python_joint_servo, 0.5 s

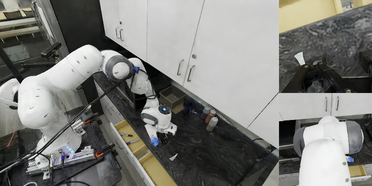R joints 2 66 -13 -104 49 166 -40, 532 -164 106, 2 -1 -100, 22 98 -1, 61. Camera 144 -528 1036, 38 64 -67, 85 -52 -1
arm.servo_j([0.027, 1.144, -0.220, -1.810, 0.856, 2.890, -0.705])
arm.gripper.move(0.061)

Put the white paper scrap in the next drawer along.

arm.servo_j([-0.077, 1.235, -0.247, -1.606, 0.765, 2.823, -0.823])
arm.gripper.move(0.060)
